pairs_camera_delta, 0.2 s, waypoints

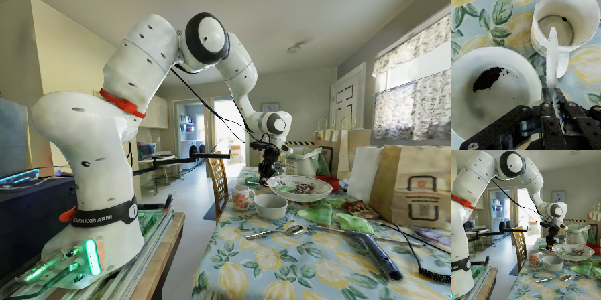R 175 156 700, -32 95 3, -21 -10 97, 9. Camera 347, -3 -100 -9

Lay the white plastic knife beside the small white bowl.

position x=-30 y=-18 z=+71 rotation rx=-0.9 ry=+13.1 rz=+5.7 grip=-9
